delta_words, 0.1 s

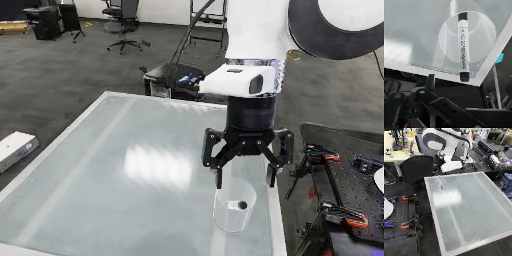R 101 325 270, 2 95 -32, 100 0 6, 88. Camera 467, 2 60 80, 100 -3 0

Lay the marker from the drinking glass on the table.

R right 0 tipaway 0 close 4
